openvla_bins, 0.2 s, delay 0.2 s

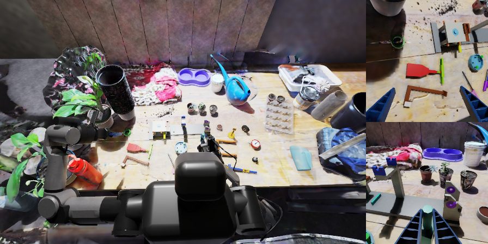R 125 85 1164, -24 -68 69, 97 -21 13, 14. L -368 69 1008, 37 4 93, 93 -10 -36, 89. Camera 1154, 1 -51 -86

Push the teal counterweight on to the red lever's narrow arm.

128 128 128 128 128 128 0 135 134 149 98 125 100 156
